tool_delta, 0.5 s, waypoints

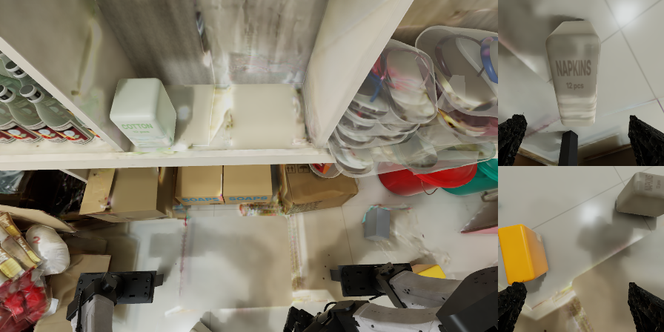R 155 763 -192, -28 88 -38, -87 -7 48, 93. L -123 856 -282, -14 98 11, -60 0 -80, 94. Camera 1038, 1 92 40, 100 -1 0

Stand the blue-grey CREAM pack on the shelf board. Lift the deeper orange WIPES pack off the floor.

R477430539511488488501 L500499499500500499501
